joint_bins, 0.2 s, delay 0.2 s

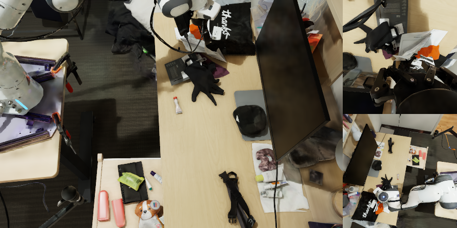R joints 18 49 -4 -80 2 146 6, 775 200 152, 26 4 -96, -17 99 0, 88. Camera 524 -660 1140, 6 44 -90, 99 -10 1

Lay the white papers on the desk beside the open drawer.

127 144 129 142 129 131 128 255
